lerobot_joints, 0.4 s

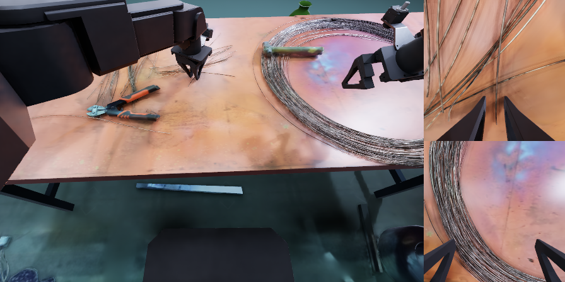R joints -30 51 22 -106 -54 -15 88, 560 -338 118, 40 9 -91, 22 -98 0, 99. L joints 75 -10 -93 46 86 8 -75, 705 78 12, 0 -1 -100, -49 -87 1, 22. Torso joints 120. Base. Camera 219 24 429, 50 0 -87, -1 -100 0
{"right_j1.pos": -30.5, "right_j2.pos": 50.7, "right_j3.pos": 21.7, "right_j4.pos": -106.5, "right_j5.pos": -54.4, "right_j6.pos": -15.0, "right_j7.pos": 88.5, "right_grip.pos": 99, "left_j1.pos": 75.0, "left_j2.pos": -9.8, "left_j3.pos": -93.1, "left_j4.pos": 46.2, "left_j5.pos": 85.7, "left_j6.pos": 8.0, "left_j7.pos": -75.4, "left_grip.pos": 22, "t1.pos": 120.0, "forward.pos": 0.0, "left.pos": 0.0, "turn_left.pos": 0.0}

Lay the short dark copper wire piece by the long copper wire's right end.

{"right_j1.pos": -30.5, "right_j2.pos": 50.7, "right_j3.pos": 21.7, "right_j4.pos": -106.5, "right_j5.pos": -54.4, "right_j6.pos": -15.0, "right_j7.pos": 88.5, "right_grip.pos": 99, "left_j1.pos": 75.1, "left_j2.pos": -9.7, "left_j3.pos": -94.8, "left_j4.pos": 45.9, "left_j5.pos": 86.9, "left_j6.pos": 7.6, "left_j7.pos": -74.8, "left_grip.pos": 21, "t1.pos": 120.0, "forward.pos": 0.0, "left.pos": 0.0, "turn_left.pos": 0.0}
